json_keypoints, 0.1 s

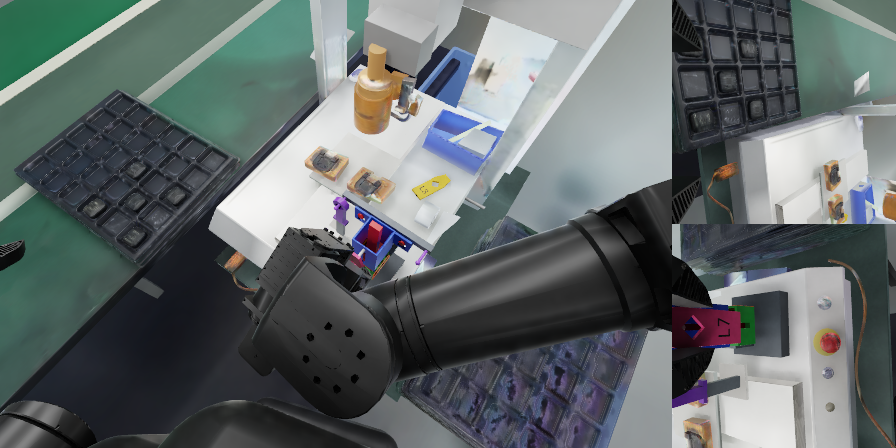R 338 18 187, 42 -18 -89, 39 92 0, 33. L 262 550 204, 71 -38 -58, -47 -88 1, 94. Camera 160 -9 711, 42 12 -90, 26 -96 0
{"right": {"points": [287.7, 40.2, 293.7, 327.4, -6.1, 187.0, 348.4, 42.6, 186.8]}, "left": {"points": [176.1, 596.3, 274.1, 235.1, 499.7, 204.3, 288.7, 600.8, 203.6]}}

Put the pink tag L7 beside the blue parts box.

{"right": {"points": [284.3, 41.2, 295.2, 326.8, -0.5, 188.9, 343.5, 38.9, 188.7]}}
